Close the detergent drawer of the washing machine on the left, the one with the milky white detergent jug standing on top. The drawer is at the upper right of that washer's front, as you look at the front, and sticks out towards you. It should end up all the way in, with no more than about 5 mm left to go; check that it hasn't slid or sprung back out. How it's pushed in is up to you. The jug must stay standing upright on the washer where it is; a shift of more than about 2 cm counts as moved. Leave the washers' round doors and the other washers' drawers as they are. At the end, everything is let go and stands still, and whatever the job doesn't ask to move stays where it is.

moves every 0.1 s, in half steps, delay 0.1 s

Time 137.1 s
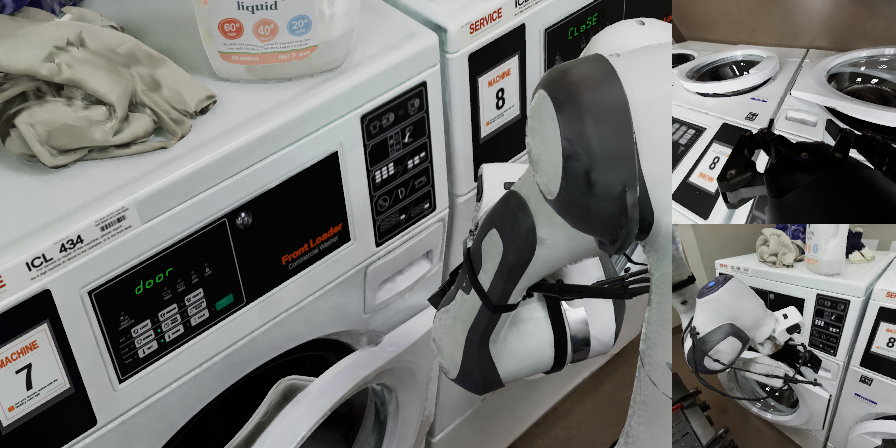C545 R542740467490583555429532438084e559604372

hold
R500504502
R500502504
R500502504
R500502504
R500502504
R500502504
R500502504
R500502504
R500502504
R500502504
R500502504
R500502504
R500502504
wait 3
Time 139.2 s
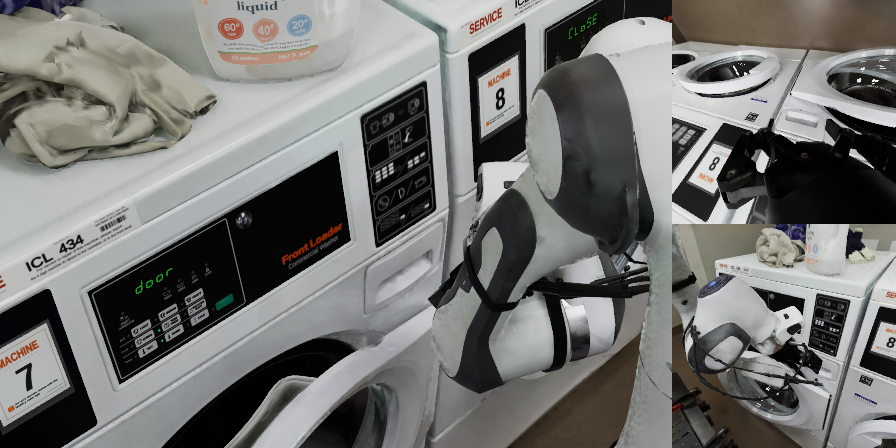C545 R542740468490583555429532438084e559604372

hold
hold
hold
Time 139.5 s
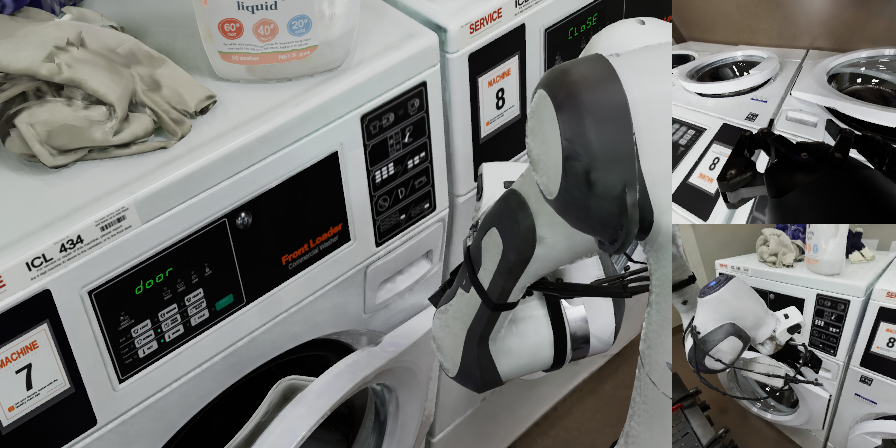C545 R542740468490583555429532438084e559604372

done
